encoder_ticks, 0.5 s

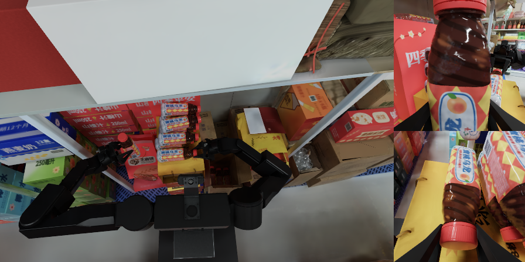R joints -40 38 46 -118 -67 34 52, 304 -16 653, 0 88 -48, 99 5 9, 38. L joints 93 -93 -114 107 64 -43 34, 318 302 735, 47 -88 10, -88 -47 1, 55. Camera -108 -29 1699, 46 0 -89, -4 -100 -2
1594,2480,2566,702,1281,2433,2643,38,3106,990,750,3269,2773,1556,2433,55

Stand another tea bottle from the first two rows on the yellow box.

1350,2325,2578,648,1061,2120,2839,0,3106,990,750,3269,2773,1556,2433,15
